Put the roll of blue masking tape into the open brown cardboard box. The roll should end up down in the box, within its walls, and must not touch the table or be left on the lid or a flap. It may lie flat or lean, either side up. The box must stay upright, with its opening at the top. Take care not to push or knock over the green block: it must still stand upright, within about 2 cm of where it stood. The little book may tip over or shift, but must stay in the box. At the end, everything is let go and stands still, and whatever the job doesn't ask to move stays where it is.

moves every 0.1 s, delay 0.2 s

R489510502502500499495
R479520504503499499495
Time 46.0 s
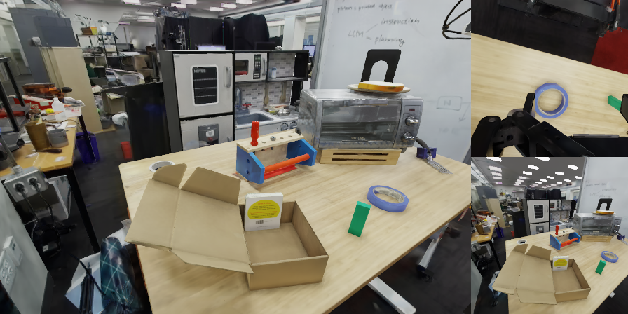C527 R640535371492597477430478432084e678446274

R470530506505499498491
R465535506505499498495
R466535506505500498500
R468535506505500499495
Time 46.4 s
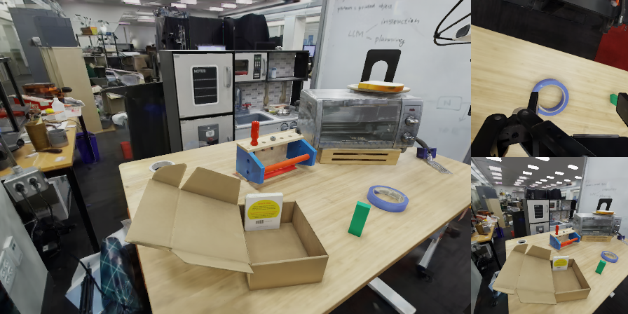C527 R633541372494598481431482429074e676446276

R469536506505500499495
R471534506505501500500
R471537505505501500495
R471538505506501500495
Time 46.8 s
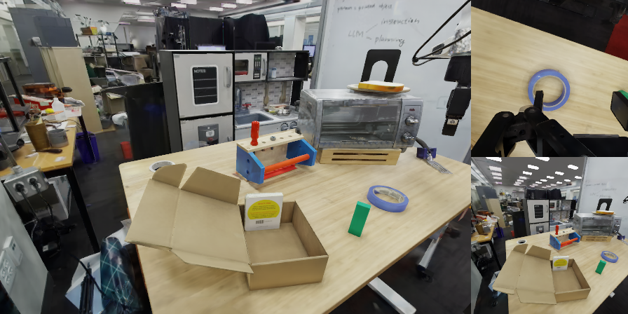C527 R624552374497599486433487427069e672445281

R473538505505500499500
R475540504505500499495
R477542505505500499495
R480541505505501499500
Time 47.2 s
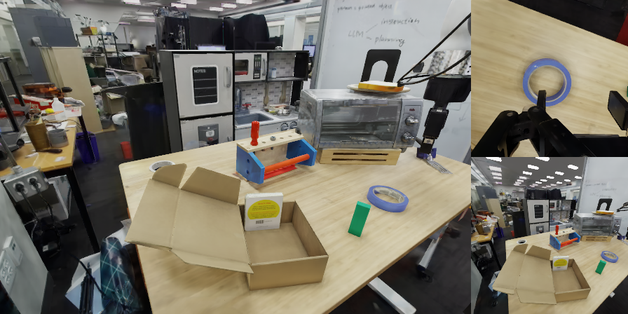C527 R616563375498600491434492426062e667445286

R482543504506501499495
R484543504506500499495
R487541504505500499500
R491530503504500499500
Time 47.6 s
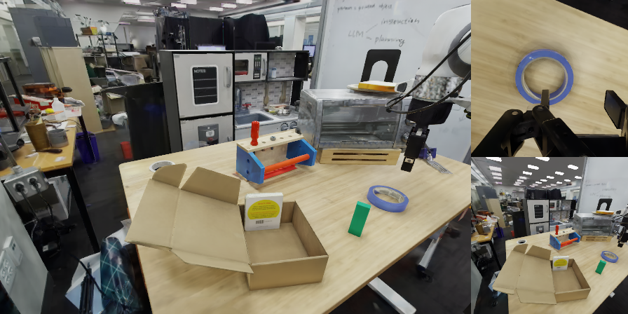C527 R611576376499600496434496425053e661446293

R494526503503500499495
R495522504503501499495
R496520503
R497518502
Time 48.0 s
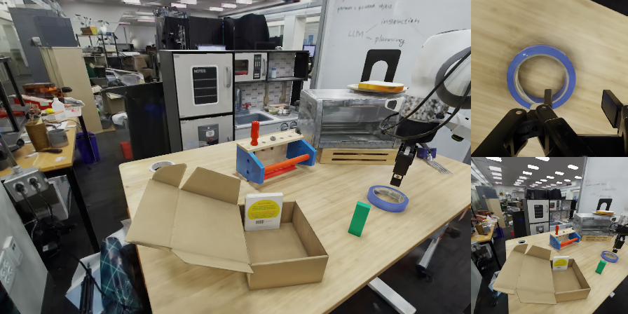C527 R608585376500600499435499424048e656447298

R497515502
R497513502
R497511502
R497510501
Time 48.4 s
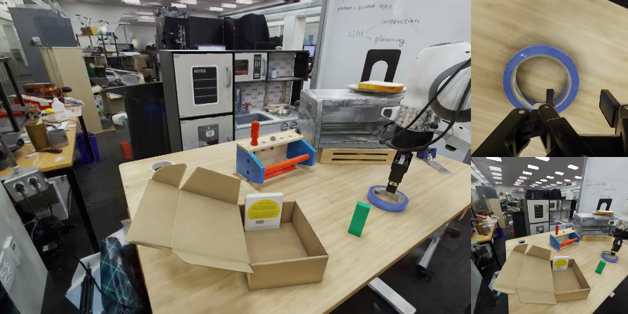C527 R608590376500600499435500424048e653448301

R496510501502501501500
R496509501
R497506500
R497504500
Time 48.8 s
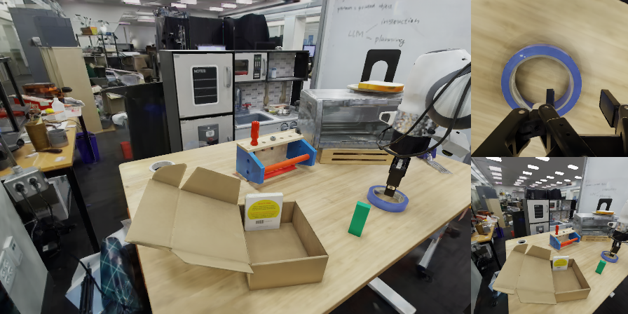C527 R608593377501600500435500424048e651449303

R497501500
R497500500
R497500500
R497500500
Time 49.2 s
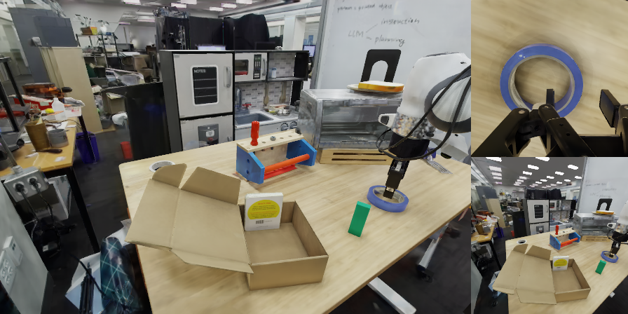C527 R608594377501600500435501424048e651449304

R498500499
hold
hold
hold
hold
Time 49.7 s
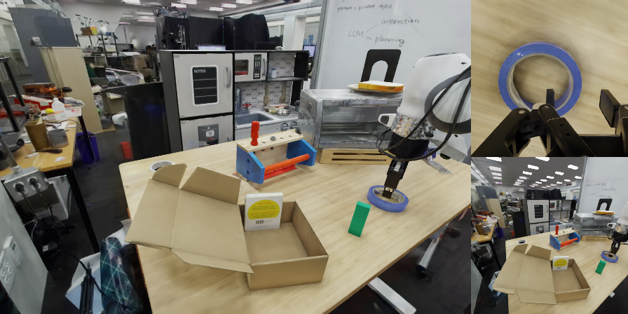C527 R607594377500600501434501425048e651449304

hold
R500508500
R500515500
R500520500
R501521501
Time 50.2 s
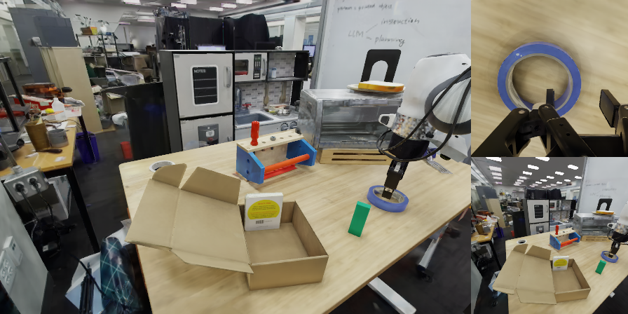C527 R607595376499600501434501425048e650450305

R501517502
R500514502
R500512503
R500511503
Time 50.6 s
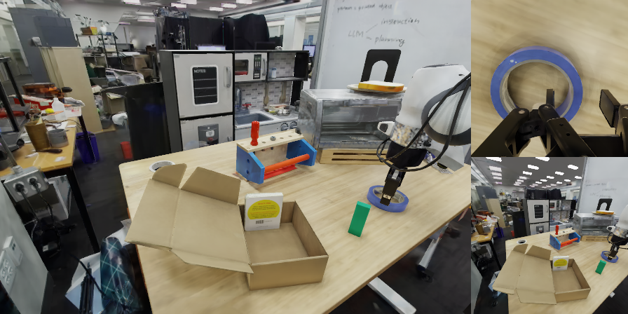C527 R607600376500600501433501426048e647451307

R500512503
R500512503
R500511504500497499500
R501508504500497499500
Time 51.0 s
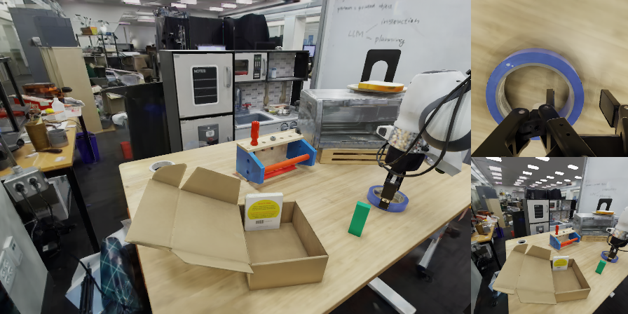C527 R607603376500600501432501426048e646452309

R500505504500497500500
R500502505500497500500
R500501504500497500500
R500501504499497500500
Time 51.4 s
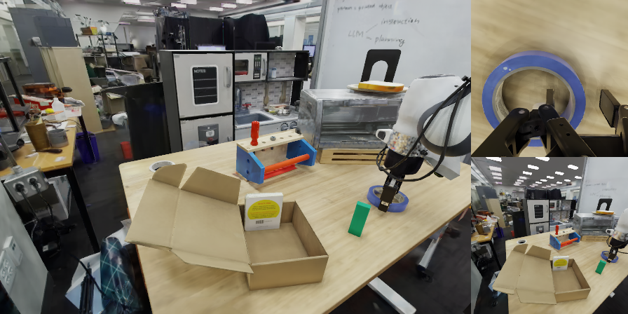C527 R607604375500600502433501426048e645453310

R500501504499497500500
R500501504
R500501504
R500501503
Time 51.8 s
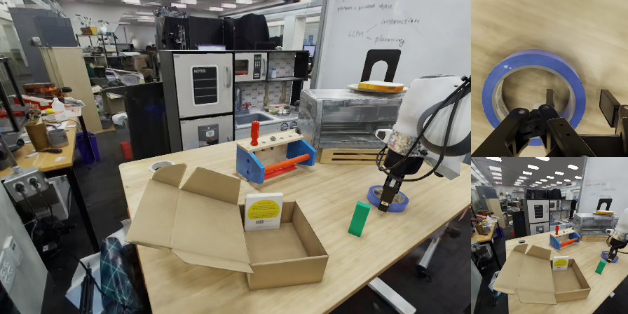C527 R607604376500600502434501425048e645453310

hold
hold
hold
hold
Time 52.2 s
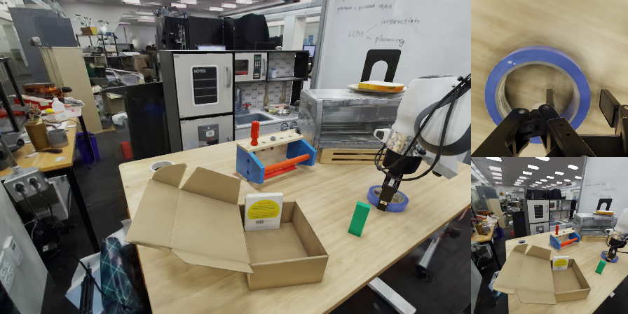C527 R607605377500600501435501424048e644453311

hold
hold
hold
R501499499500500500460
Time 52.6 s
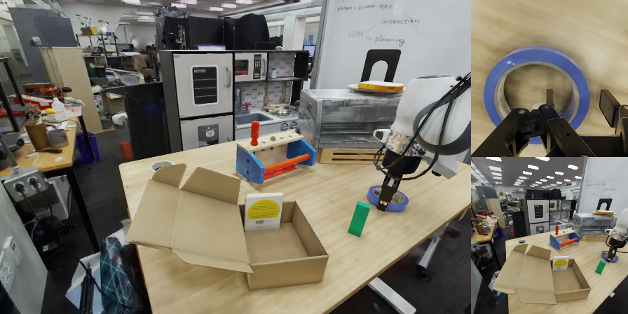C527 R607605377500600501435500424048e644453311

R501499500500500500460
R501499500500500500460
R500499500501500500465
R500499499501500500474
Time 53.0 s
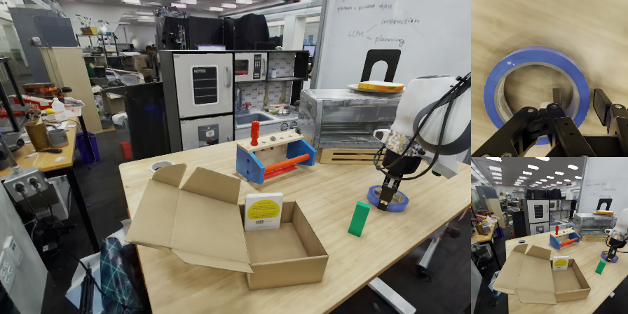C527 R607605377500600501435500424026e644453311

R500499499501500500483
R500499499500500500486
R500499499500500500486
R500499499500500500486
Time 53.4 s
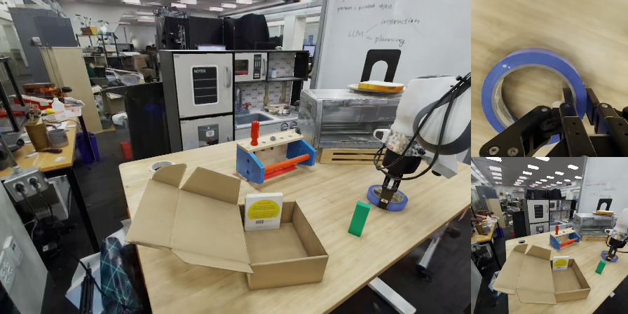C527 R607605377500600501435500424015e644453311

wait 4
R497487498
R494475497
R483458491
R472446486
R461443480
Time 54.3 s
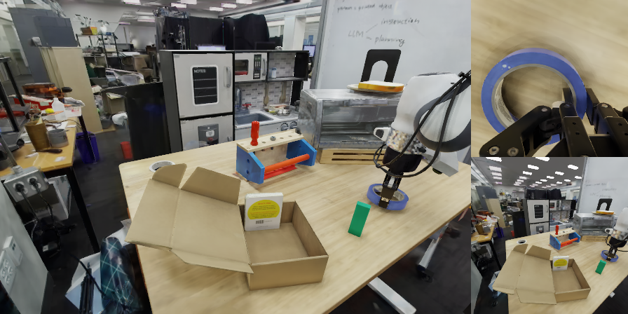C527 R606601376500600500435500424015e646452308

R455445475502500499490
R456456475
R460466477
R465474481
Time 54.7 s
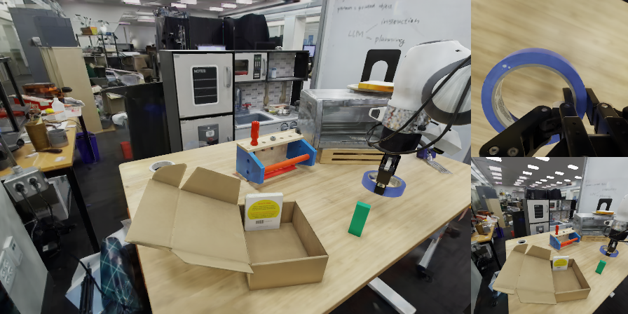C527 R592585369499600500436499423015e651448299

R465480483501500499490
R464482484
R463483484
R461485483
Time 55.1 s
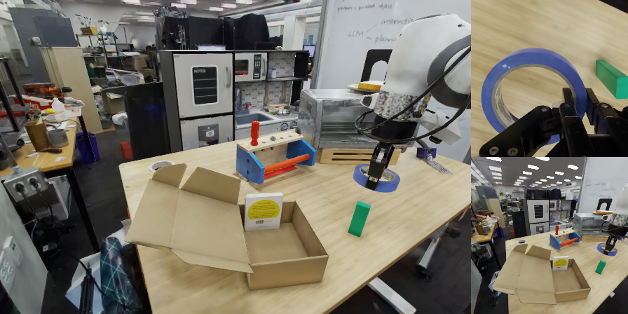C527 R581578362498600501437499422015e653447294

R459486482
R459488482
R457491482500501498490
R456494483
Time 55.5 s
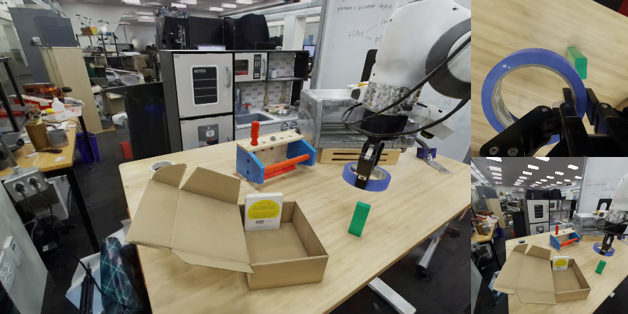C527 R570573355498600501437499422015e651447293

R455497484
R454500484
R453502484501501498490
R453503485
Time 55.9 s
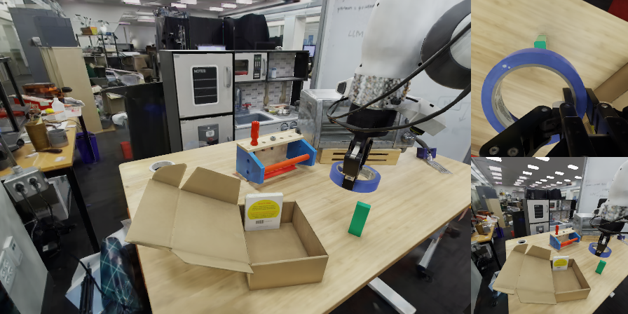C527 R558569348498600500438499422015e648447293

R453504485
R452505485501500497490
R453506485
R452508485
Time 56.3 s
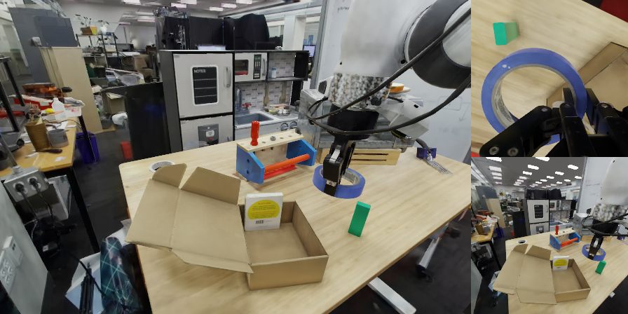C527 R546568341498600501438499421015e642449294

R452510485
R454511486
R464510491
R468511493
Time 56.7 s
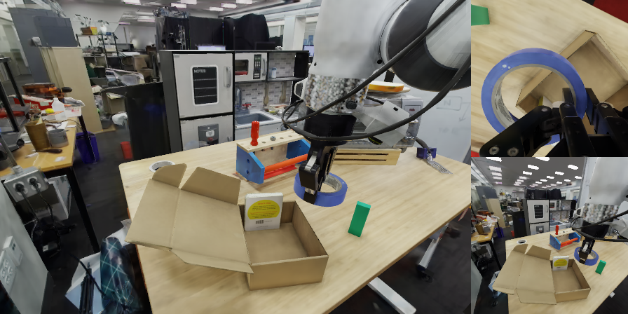C527 R533568334499600500439499421015e636452296

R473510496
R475510496
R477510496
R479510496
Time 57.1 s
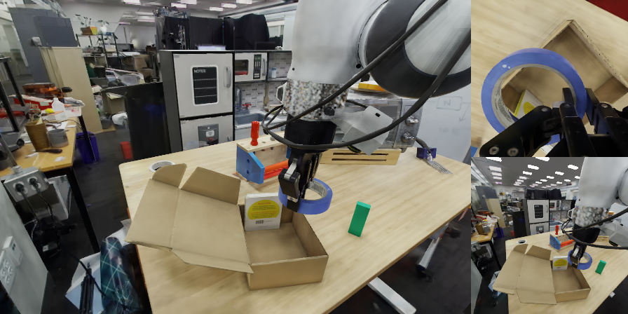C527 R526570331499600500439499421015e630454297

R482509497
R484509498501501498490
R485509499
R485508499
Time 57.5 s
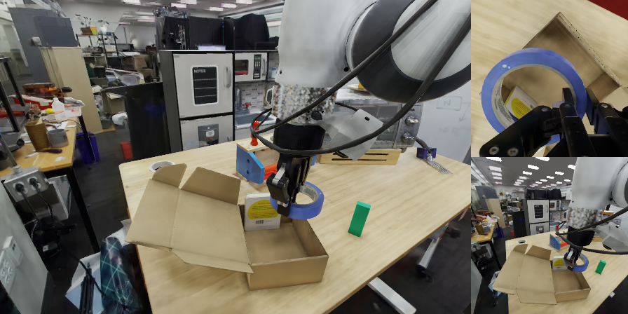C527 R522570329499600500439499421015e627456298

R486508499
R489508500
R491508501
R493508502
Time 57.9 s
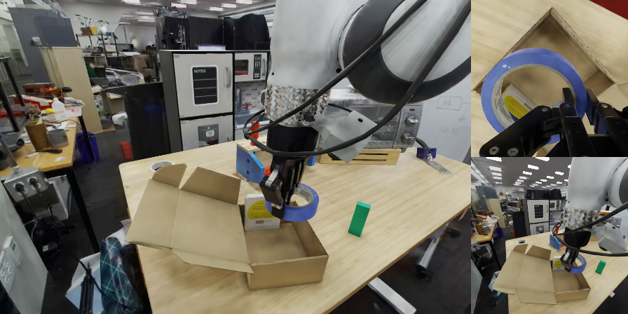C527 R520571328499600499439499421015e626457299

R494507502
R495507502
R495507502
R495506501
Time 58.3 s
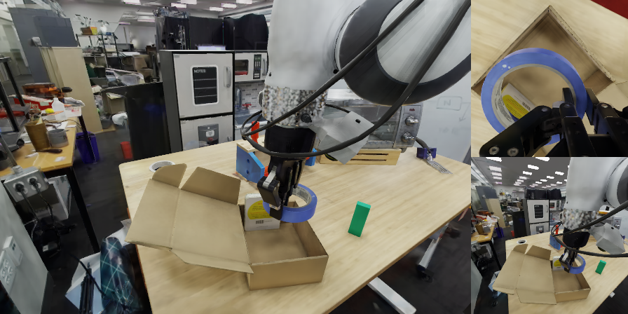C527 R519571328499600500439499421015e625458299

R496505501
R498502501
hold
R501499502
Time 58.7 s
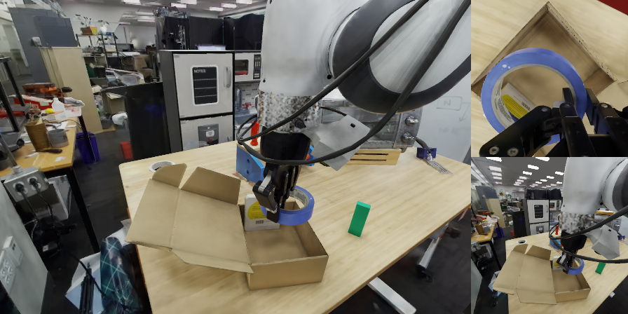C527 R518573328501600501438501421015e623459299

R501499501
R502499501
R502499501
R502499501
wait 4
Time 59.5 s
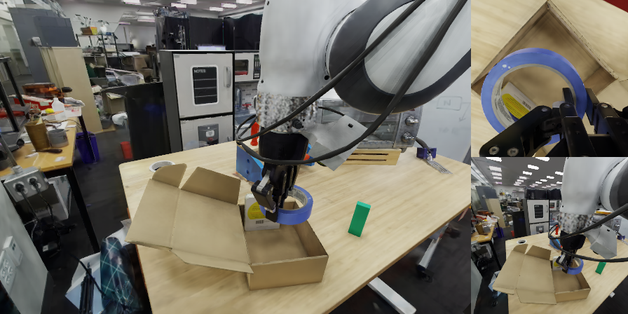C527 R518573328501600501438501422015e622460300

R500514499
R498529499
R498530499
R497540501
R497546502
R498542503
R498542503
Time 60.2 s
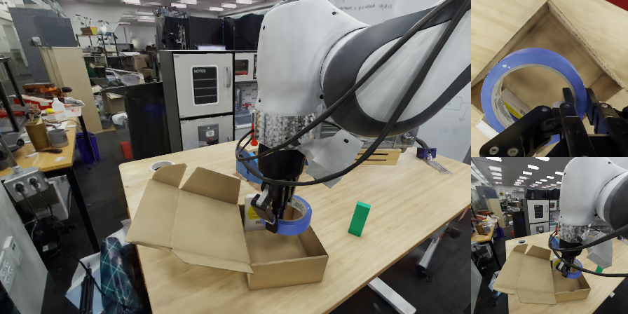C527 R518582328502600501439502421015e619462301

R498538503
R498533503
R499529503
R499523502
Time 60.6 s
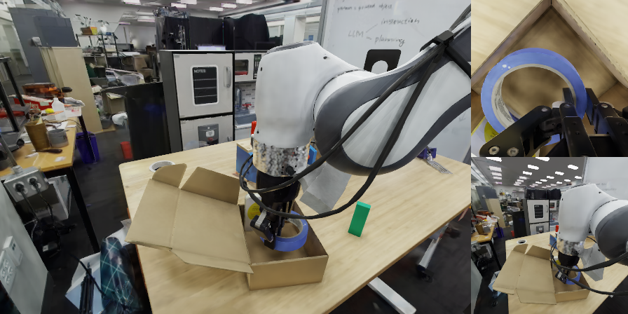C527 R518593329502600500439502421015e615466303

R498519501
R498516500
R498515500
R498515500
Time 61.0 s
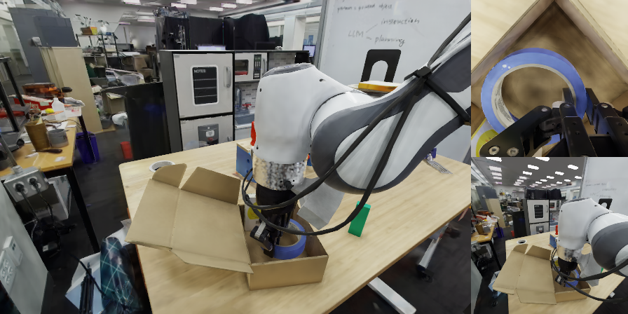C527 R519598330502600500439502421015e613468304

R498514501
R498514501
R498513500
R498511500
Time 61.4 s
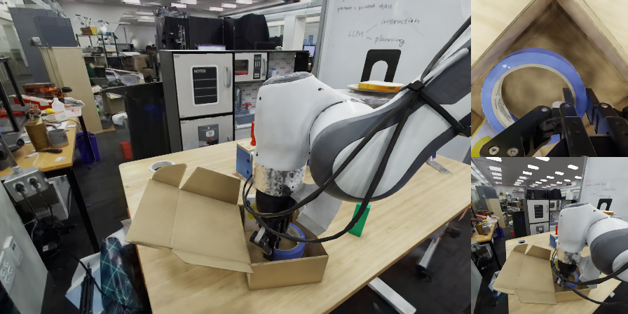C527 R519601330502600500439502421015e612469304

R498508500
R498506500
R498505500501501503490
R498505500
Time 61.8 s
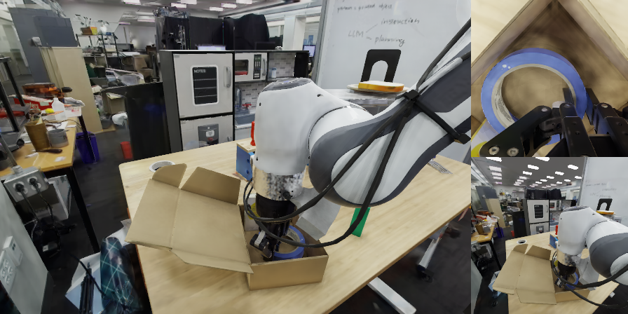C527 R519602330502600500439502421015e611470305

R498505500
R500505500
R500503500
hold
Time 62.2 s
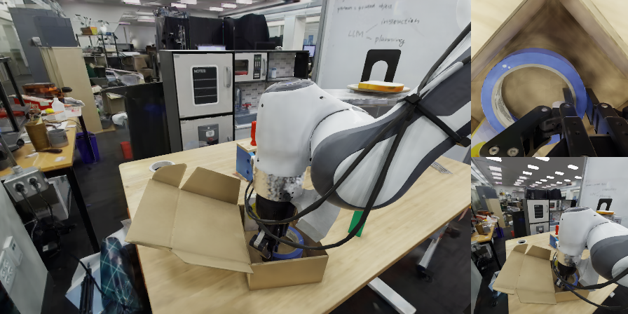C527 R518603330500600501438501421015e611470305

hold
hold
hold
R500500500500500500514
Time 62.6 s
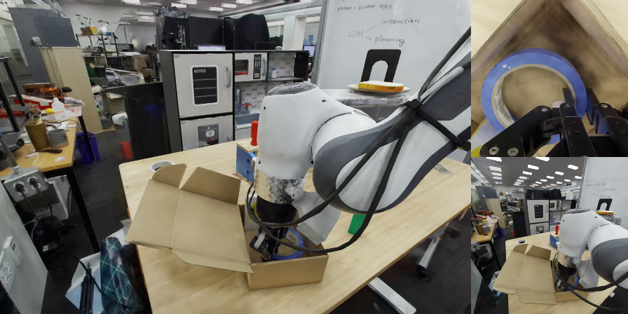C527 R518604330500600501438501421015e611470305

R501500500500500500514
R501488500500500500514
R501476500500500500506
R501456500
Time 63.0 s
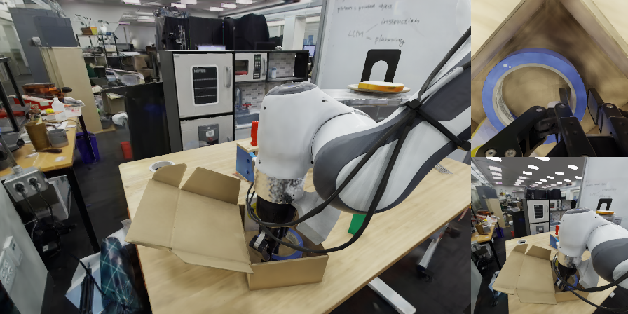C527 R518604330500600501438501421029e612469304

R502440499
R505429497499500498540
R505425495498500498540
R505426493498500498540
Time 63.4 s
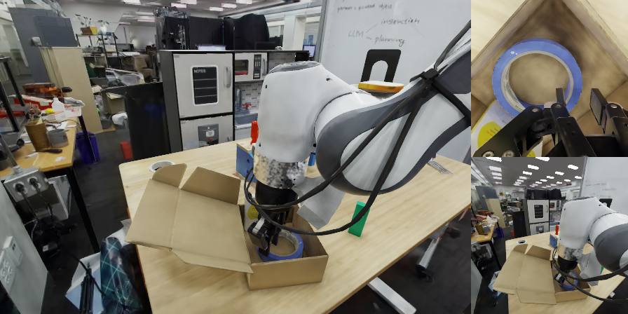C527 R517591331499600503438502422032e616465302

R504428491497499499540
R504450490496499499536
R503471490496499499527
R503489490495499499518
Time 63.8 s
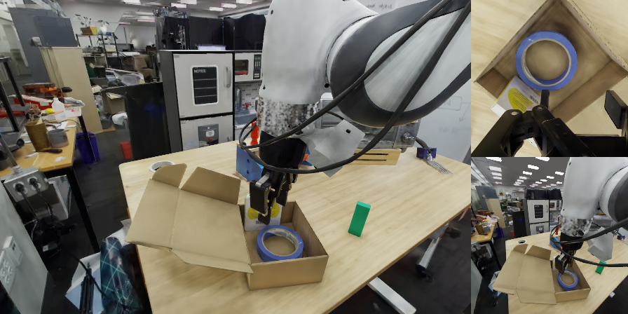C527 R518571332499600505437503422066e623459299

R502498490495498498510
R502500491495498498500
R501499491495498499500
R499499493496498499500
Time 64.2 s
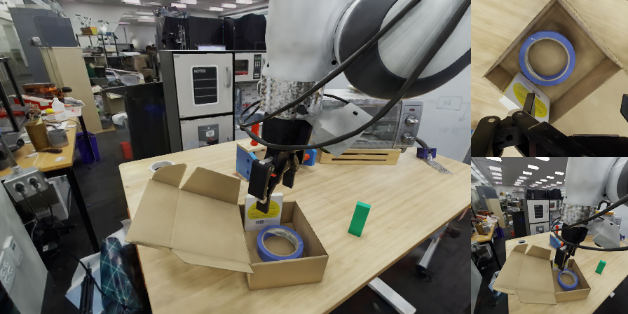C527 R518568331499600505437503422085e625457298

R499498497
R498498500
R498499502
R498500502
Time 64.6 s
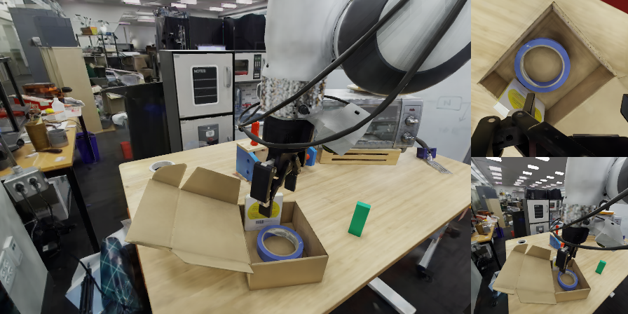C527 R519568329500600502439501421085e625457298

R499501501
R499502500
hold
hold
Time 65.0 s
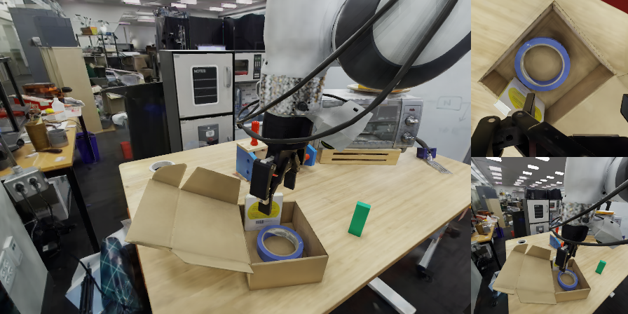C527 R518568330500600501439501421085e625457298

hold
hold
hold
hold
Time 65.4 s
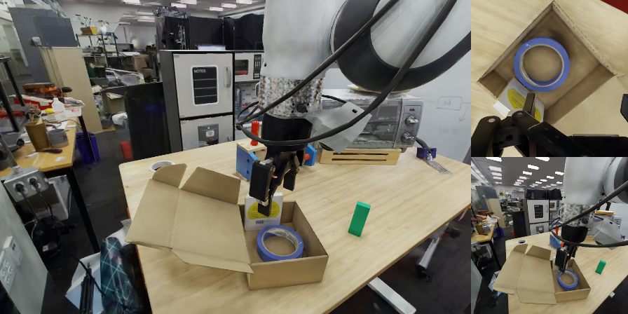C527 R518568330500600501439501421085e625458299

hold
hold
hold
hold
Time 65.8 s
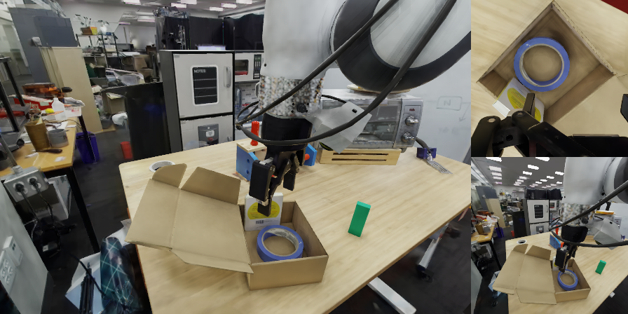C527 R518568330500600501439501421085e625458299

hold
hold
hold
hold
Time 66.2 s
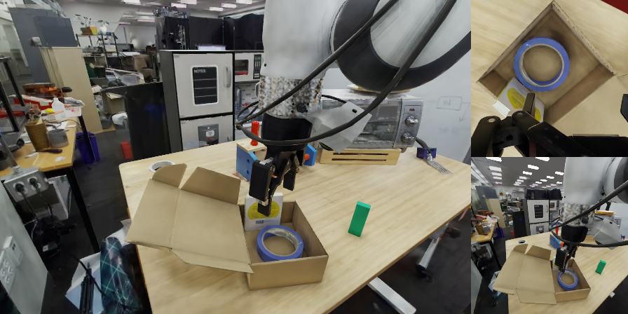C527 R518568330500600501439501421085e625458299

hold
hold
hold
hold
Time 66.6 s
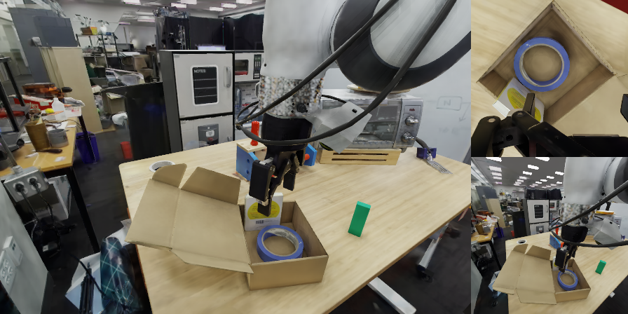C527 R518568330500600501439501421085e625458299

done
